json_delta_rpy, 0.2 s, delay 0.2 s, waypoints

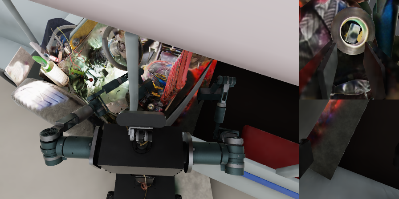R 433 -406 137, 3 2 -100, 4 -100 -2, 80. L 460 -7 62, -38 -35 -86, -63 78 -4, 26. Camera -170 -35 1263, 47 2 -88, 5 -100 1

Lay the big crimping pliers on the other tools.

{"right": {"position": {"x": -0.3, "y": -0.5, "z": -0.3}, "rotation": {"roll": -0.1, "pitch": 0.0, "yaw": -0.1}}, "left": {"position": {"x": 25.8, "y": -17.7, "z": -20.5}, "rotation": {"roll": 7.5, "pitch": -13.7, "yaw": 12.2}, "grip": 0.30}}
